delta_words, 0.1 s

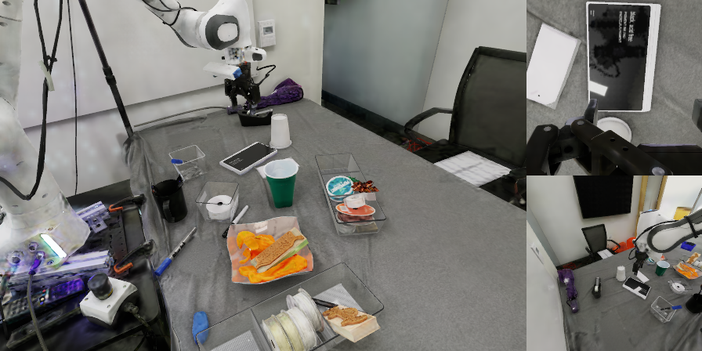R -98 403 989, -2 100 -1, -72 -1 69, 84. Camera 588, -4 56 83, 100 8 0

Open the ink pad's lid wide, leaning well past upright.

R right 11 up 3 away 10 cw 1 tipright 1
